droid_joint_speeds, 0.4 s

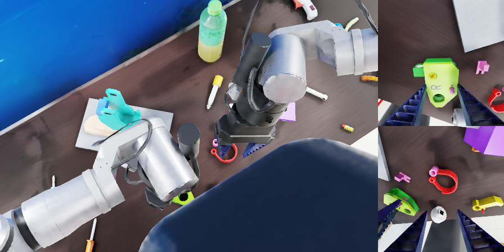R joints -49 -72 65 -115 -89 58 -18, 235 -173 77, -11 33 -94, -44 -86 -25, 54. L joints -68 23 -77 -97 61 84 -31, 250 -18 43, 0 2 -100, 50 -86 -2, 56. Camera 136 6 878, 25 -15 -96, -52 -85 0

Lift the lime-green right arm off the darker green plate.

[0.00, 0.00, 0.00, 0.00, 0.00, 0.00, 0.00, 0.47, -0.02, 0.01, 0.03, -0.05, 0.03, 0.04, -0.03, 0.84]
